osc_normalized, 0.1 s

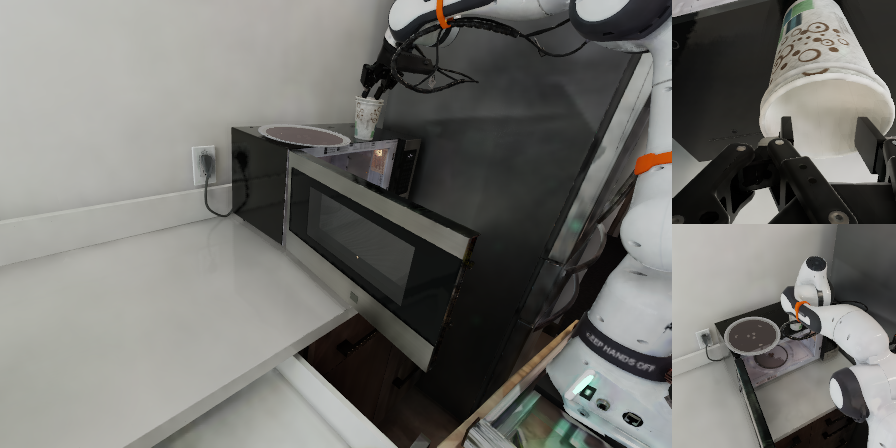R 788 -84 436, 52 -6 -85, 11 99 -1, 47. Camera -18 664 489, 70 -58 -42, -59 -80 12

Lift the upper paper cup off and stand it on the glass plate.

[0.003, -0.001, -0.019, 0.000, 0.000, 0.000, -0.07]
